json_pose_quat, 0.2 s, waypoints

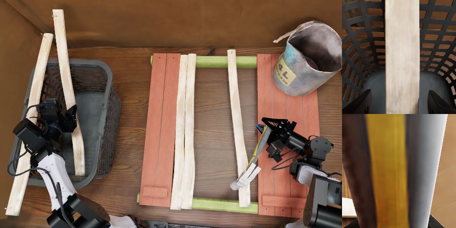R 382 -177 169, 53 85 0, 43 -27 86, 35. L 419 514 214, 86 -4 -50, -3 -100 3, 52. Camera 156 7 1128, 26 13 -96, 4 -99 -13
{"right": {"position": [0.382, -0.177, 0.169], "rotation": [0.009, 0.366, 0.605, 0.707], "gripper": 0.035}, "left": {"position": [0.419, 0.514, 0.214], "rotation": [0.019, 0.867, -0.004, 0.498], "gripper": 0.052}}

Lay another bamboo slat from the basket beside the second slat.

{"right": {"gripper": 0.000}, "left": {"position": [0.432, 0.514, 0.211], "rotation": [0.016, 0.868, -0.002, 0.497]}}
